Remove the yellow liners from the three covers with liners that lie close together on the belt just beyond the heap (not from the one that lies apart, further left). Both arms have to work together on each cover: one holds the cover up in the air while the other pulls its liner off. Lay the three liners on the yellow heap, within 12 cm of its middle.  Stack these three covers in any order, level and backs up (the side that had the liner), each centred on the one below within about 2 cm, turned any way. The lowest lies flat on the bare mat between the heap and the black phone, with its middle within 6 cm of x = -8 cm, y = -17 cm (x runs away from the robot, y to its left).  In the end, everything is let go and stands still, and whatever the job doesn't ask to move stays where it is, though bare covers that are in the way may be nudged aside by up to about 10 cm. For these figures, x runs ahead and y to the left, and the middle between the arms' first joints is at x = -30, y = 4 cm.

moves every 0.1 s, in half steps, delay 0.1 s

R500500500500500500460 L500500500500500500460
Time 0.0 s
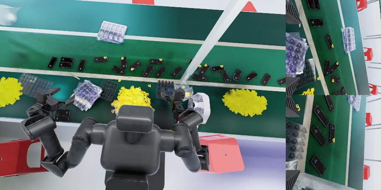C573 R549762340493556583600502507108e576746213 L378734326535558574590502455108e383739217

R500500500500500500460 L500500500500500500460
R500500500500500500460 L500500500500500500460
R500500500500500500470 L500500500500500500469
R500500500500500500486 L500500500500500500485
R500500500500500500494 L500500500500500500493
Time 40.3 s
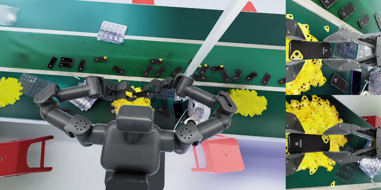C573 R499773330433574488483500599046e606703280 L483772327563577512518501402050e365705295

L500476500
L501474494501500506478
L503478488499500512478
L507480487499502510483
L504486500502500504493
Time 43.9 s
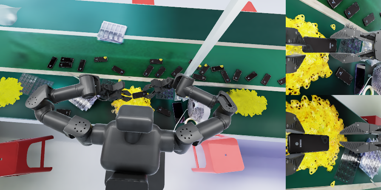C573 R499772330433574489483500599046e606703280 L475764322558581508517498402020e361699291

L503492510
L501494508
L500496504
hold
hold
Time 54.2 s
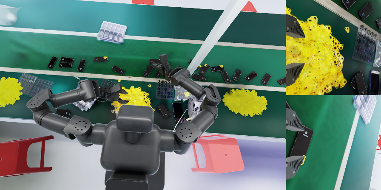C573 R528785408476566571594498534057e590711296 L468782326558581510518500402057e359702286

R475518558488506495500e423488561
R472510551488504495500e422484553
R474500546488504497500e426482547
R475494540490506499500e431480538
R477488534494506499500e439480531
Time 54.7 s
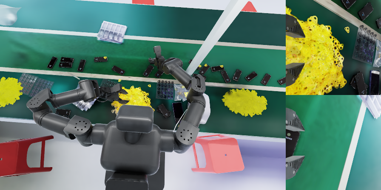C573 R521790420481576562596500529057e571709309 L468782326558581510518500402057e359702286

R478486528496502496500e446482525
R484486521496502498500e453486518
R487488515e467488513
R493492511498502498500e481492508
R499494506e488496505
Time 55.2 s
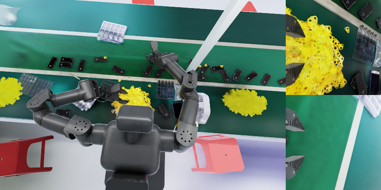C573 R517788425483579559596500527057e560705314 L468782326558581510518500402057e359702286

R498494504
R502496502
R502496502
R502496502
R502496502
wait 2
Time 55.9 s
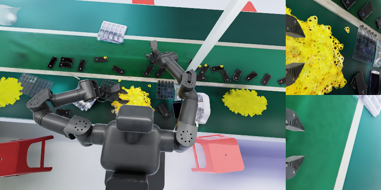C573 R517787425484579559596500526057e559705315 L468782326558581510518500402057e359702286

hold
hold
R500510500500500500460
R500520500500500500460
R500530500500500500462
R500536496500500500480
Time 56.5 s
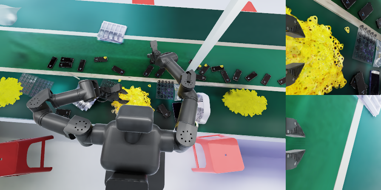C573 R517789426484579560596500527024e559706315 L468782326558581510518500402057e359702286

R501524466500500500491
R500514436
R499508440
R495508442
R497508440
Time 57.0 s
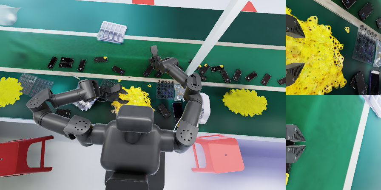C573 R517792416484578560597500526009e568709311 L468782326558581510518500402057e359702286

R499510444
R498510456
R498498480
R498486496
R500472502498500500540
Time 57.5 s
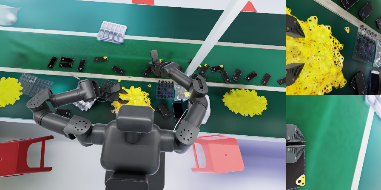C573 R517791407483579559596500527009e576709307 L468782326558581510518500402057e359702286

R500460504500500500540
R500474504502500500539
R498490502502500500520
R500500500500500500509
hold
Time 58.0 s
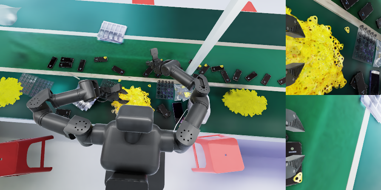C573 R517786408483579559596500527055e577707307 L468782326558581510518500402057e359702286

hold
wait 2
R500502502e498500502
R493504507500494500500e492498505
R483506514500486500500e485494509
R479506518500482500500e479490514
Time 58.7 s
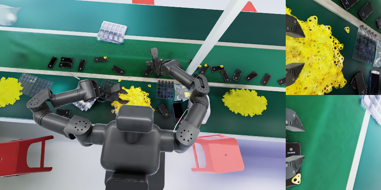C573 R515786409481579559595501530056e576706308 L468782326558581510518500402057e359702286

R478508522500478498500e475488516
R480508522500474496500e470486519
R483508518498472496500e470484519
R489508515495472494500e468482519
R497506512495474492500e465482517
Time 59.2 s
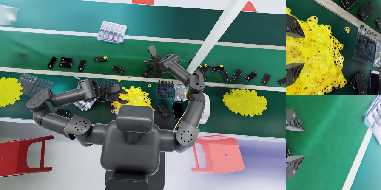C573 R509788413468580551586501552056e569703312 L468782326558581510518500402057e359702286

R501502508493476493500e467482517
R508500503491478491500e467482515
R512496503493482491500e471482513
R512494503493486493500e477484510
R512496501495490494500e481490508
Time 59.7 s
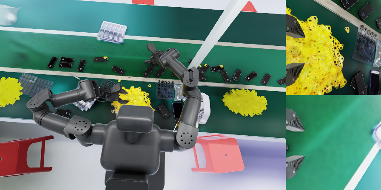C573 R510789413464585539574500567056e562699315 L468782326558581510518500402057e359702286

R508496501498494496500e490494503
R504498502e494498503
hold
hold
hold
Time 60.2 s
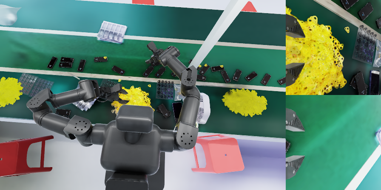C573 R512788414465587535571500571056e560698316 L468782326558581510518500402057e359702286

hold
R500504500500500500460
R500510498500500500460
R500522498500500500470
R500532498500500500488
R501530494
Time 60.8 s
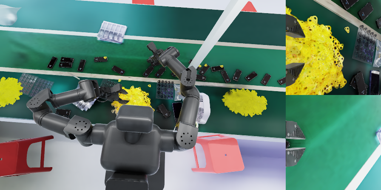C573 R512790414465586536571500571019e560699316 L468782326558581510518500402057e359702286

R501522492
R516512479
R531508465
R539504458
R533504461
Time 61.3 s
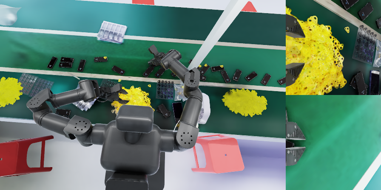C573 R515793409465586536571499571017e565700314 L468782326558581510518500402057e359702286

R524504472
R507490489
R498480498
R496466502500500500516
R498460502500500500516
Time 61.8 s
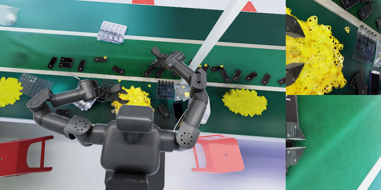C573 R519791405465587535571500571019e572698312 L468782326558581510518500402057e359702286

R500474502500500500512
R500490502500500500505
hold
hold
hold
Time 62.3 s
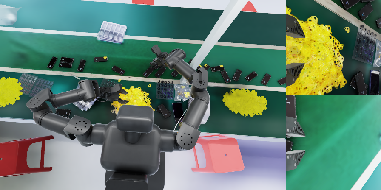C573 R519787406465587535571500571032e573695312 L468782326558581510518500402057e359702286

hold
R492496497500496502500e502498500
R471486488502490502500e504492500
R444468475506480501500e506480499
R416454457506470503500e510470499
R402446436506464503500e510462499
R394442413506458501500e512456497
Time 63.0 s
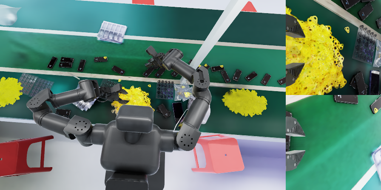C573 R505780399457585531558499582032e575691312 L468782326558581510518500402057e359702286

R394442389504454502500e512452495
R400446370504450502500e513450493
R415454353502450500500e515450491
R432462341502452500500e515450489
R448468338500454500500e515452487
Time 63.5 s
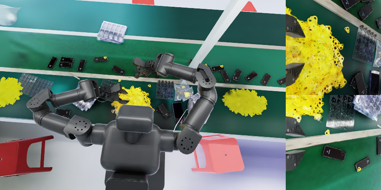C573 R480767366447584513519497598032e577679310 L468782326558581510518500402057e359702286

R468478342498458496500e513456487
R481482355498464496500e511462487
R491486376498470498500e509468487
R498492408498476498500e507476489
R501496446498486498500e505486494
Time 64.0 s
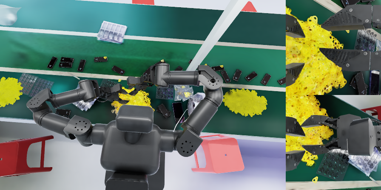C573 R473762332447585494488499599032e580670307 L468782326558581510518500402057e359702286

R500498478e504496496
R501498494
R500500498
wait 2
L501500506e500500502
L506504522502498500500e507506511
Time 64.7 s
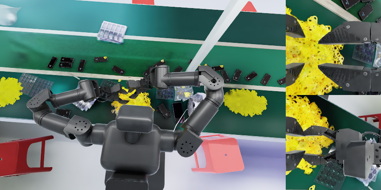C573 R473762325448585490482500598032e580668307 L468782326558581510518500402057e359702287

L514510547502496500500e516512527
L522514568502494498500e526518540
L530514590504490498500e534522549
L539514605506488497500e545524558
L550514614506488495500e558526563
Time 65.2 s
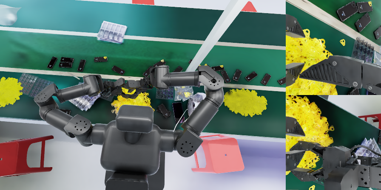C573 R473762325448585490482500598032e580668307 L474785342558580515523502403057e366706296

L557514622504486496500e568528564
L565512625504486496500e578528565
L575508624503484494500e586526563
L579506618503484494500e591524556
L582502611503484494500e597520550
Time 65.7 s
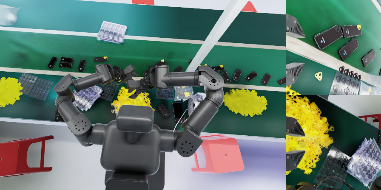C573 R473762325448585490482500598032e580668307 L492788371560576524534503406057e385713312

L585500601503484492500e600516543
L584500587501484492500e599514535
L577500576499484494500e599510528
L574498562500486496500e592506520
L567498550500486496500e583504513
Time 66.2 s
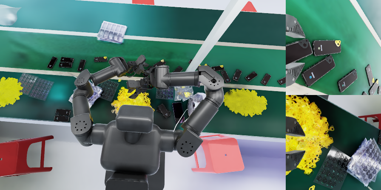C573 R473762325448585490482500598032e580668307 L515788393561572533546502411057e410717322

L558496539500488496500e573502508
L543498530498492496500e558500503
L530498521498494498500e542500502
L515500515e524500500
L505500506e506500499
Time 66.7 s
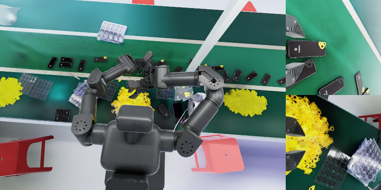C573 R473762325448585490482500598032e580668307 L527787400560571537552500415057e426718323

hold
hold
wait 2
L498510502500498498500
L498518502
L496526500
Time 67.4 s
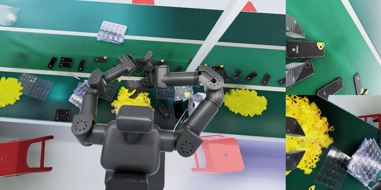C573 R473762325448585490482500598032e580668307 L528788401560570537553500415057e428718323

L500522498
L500522498
L500520498500498502500
L500516498
L502510496
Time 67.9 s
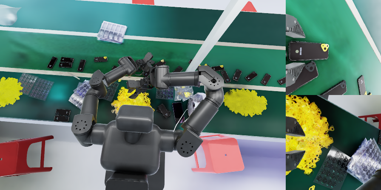C573 R473762325448585490482500598032e580668307 L527792402560571538554500416057e429720322

L500506498500502500460
L500504498500502500460
L500504500500500500460
L500504498500500500460
L500492498500500500460
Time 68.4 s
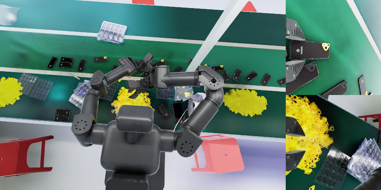C573 R473762325448585490482500598032e580668307 L527793402560570538554500416046e429720322

L500480498500500500460
L502470500
L504462504
L502474502
L500488504
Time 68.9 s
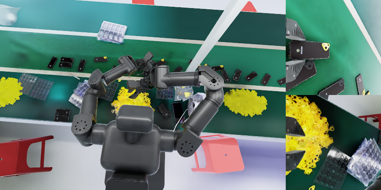C573 R473762325448585490482500598032e580668307 L527789401560571538554500416046e427719323

hold
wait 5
L496498500e496498500
L482498500502502500490e482498500
L458500500502504502490e460500499
L435502496504506502490e437500495
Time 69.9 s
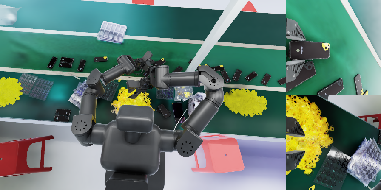C573 R473762325448585490482500598032e580668307 L525787401560570538553500415046e423718323

L421502487504508502490e419498491
L405506474504510504490e404496484
L396504461504512504490e393492475
L389504443502514504490e384486464
L385502426500516502490e381482452
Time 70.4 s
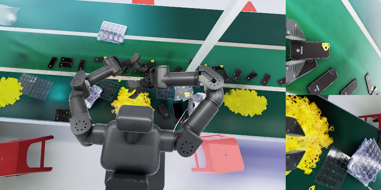C573 R473762325448585490482500598032e580668307 L501787397562570536546505411046e400716318

L385500406498516502490e380476438
L388498389498516502490e383470426
L399492372496518502490e390466415
L408486362494516501490e401462406
L423478356494514499490e413458399
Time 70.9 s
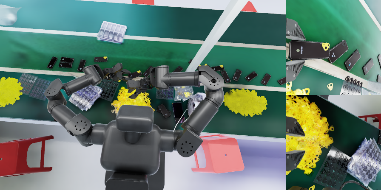C573 R473762325448585490482500598032e580668307 L471785371565571526533505406046e371709300

L435476351492514499490e427456398
L451470354492514497490e441456399
L464466365494512497490e453456404
L477466376494510497490e466460411
L488466391494510497490e477466422
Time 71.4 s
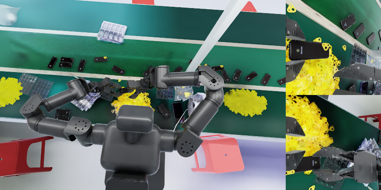C573 R473762325448585490482500598032e580668307 L456777336568571515522499403046e354698275

L494472412496508496490e484472437
L498478436498504496490e492480453
L501488462e496488472
L502496482e499496490
L501500494
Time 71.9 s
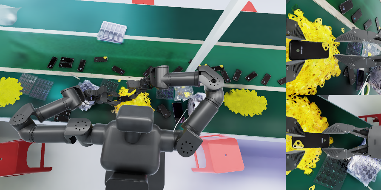C573 R473762325448585490482500598032e580668307 L454772320571570510518496402046e351692262

hold
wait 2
R492528499
R484554497498500502500
R487554493
R498530496
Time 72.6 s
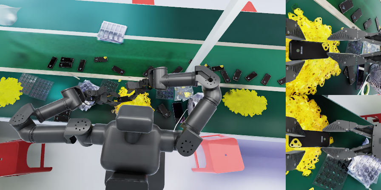C573 R471768325447585490482500598032e579672309 L455772319571570510518496402046e351692262

R500510500
R500504504500502500495
R500502504500502500495
R502502504500500500495
R502502504502500500495
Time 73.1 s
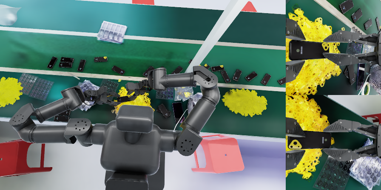C573 R470770324447584489482501598029e578674309 L454772319571570510518496402046e351692262

R502502504502502500495
R502502500500500498495
R502502500500500498495
R502500502500500500495
R502496504500500500495
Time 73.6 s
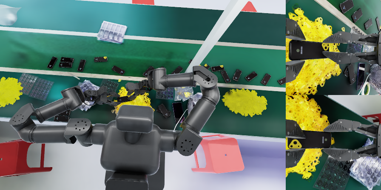C573 R470771324447584490482501598023e578674309 L454772319571570510518496402046e351692262

R502490502500500500495
R537466507500500500495
R569442514500500500495
R548458516502502500495
R511484507502502500508
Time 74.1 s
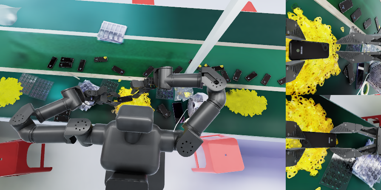C573 R478765325448585489482502598020e584671305 L455772319571570510518496402046e351692262

R498496496
R498496496
R496496496
R496496496
R498498498
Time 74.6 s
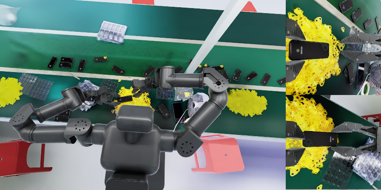C573 R480763326448585490483501599020e586670304 L455772319571570510518496402046e351692262

R501526512e500518504
R513592531502500502500e495556514
R529654530e492586519
R537646505496500496500e493578513
R519576490e497540506
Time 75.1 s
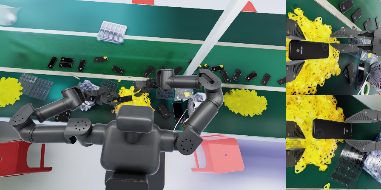C573 R483782332447585492482498598020e585679306 L455772319571570510518496402046e351692262

R501518494
hold
hold
hold
R500500500500500502514
R500498498500500500512
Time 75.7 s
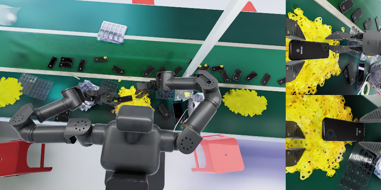C573 R484787331448585491482500598021e584683306 L455772319571570510518496402046e351692262

R502458498498502500527
R498418500500500500521
R497434508504500502514
R499476506502500502505
hold
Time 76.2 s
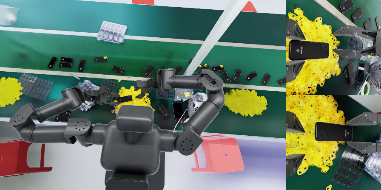C573 R484777331448585491482500598048e587678304 L455772319571570510518496402046e351692262

hold
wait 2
R527480554500516502500e515494487
R583436645501544508500e545486462
R603416672503552510500e552484453
R561448599505528506500e528490473
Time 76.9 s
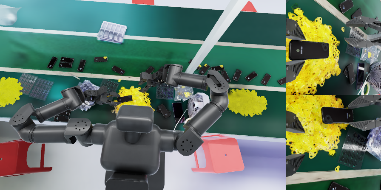C573 R494770348444583499501501600049e591677301 L455772319571570510518496402046e351692262

R512484523
hold
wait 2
L504502500e501502506
L516506503498504500490e504510522
L533514505496508500490e508522545
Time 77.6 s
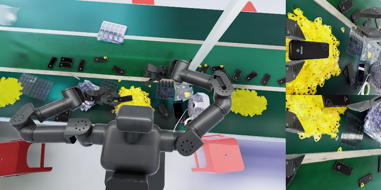C573 R499766355443582505508500600049e594676298 L455772319571570510518496402046e351693264

L551520510498510500490e516532565
L567526508498512500490e523538578
L583528503498516498490e534544589
L596530500498518500490e549550598
L608530495498518500490e561552601
